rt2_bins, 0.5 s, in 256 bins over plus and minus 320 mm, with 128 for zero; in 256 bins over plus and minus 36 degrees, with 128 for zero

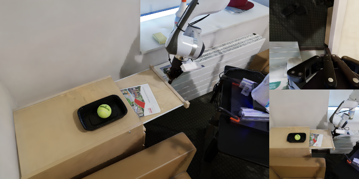R 474 -65 -36, 18 22 -96, 60 75 28, 0. Camera 376 780 762, 25 -64 -72, -93 -36 0

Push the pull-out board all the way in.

0 152 157 127 129 129 129 255
